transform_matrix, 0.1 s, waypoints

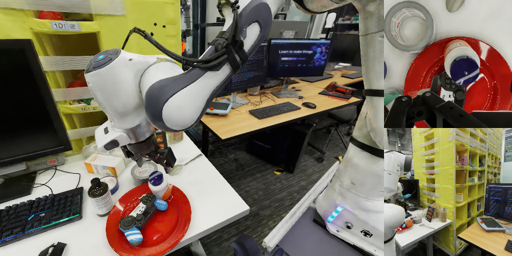R 409 -404 165, -26 -14 -96, -54 84 2, 88. Camera 579 -16 533, -55 -68 -49, -78 63 0
matrix: -0.803 -0.537 -0.259 0.409 -0.519 0.843 -0.141 -0.404 0.294 0.021 -0.956 0.165; gripper: 0.088

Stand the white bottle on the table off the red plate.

matrix: -0.769 -0.588 -0.248 0.418 -0.563 0.809 -0.173 -0.404 0.303 0.007 -0.953 0.161
